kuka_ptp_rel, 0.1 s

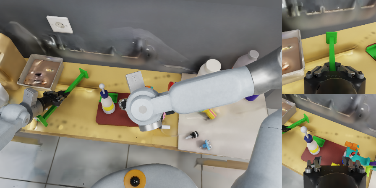R joints -140 -55 100 124 153 0 71, 450 -52 233, 50 5 -87, 9 -100 -1, 60. L joints -14 -41 92 -68 -84 -4 18, 656 232 39, 57 -52 -63, -67 -74 0, 16. Camera 84 -4 991, 45 -10 -89, -23 -97 0

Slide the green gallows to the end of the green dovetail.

R: GRIP(60.6)
L: PTP_REL {A1 0.09, A2 0.01, A3 0.03, A4 0.06, A5 0.14, A6 -0.28, A7 -0.01}
L: GRIP(0.0)
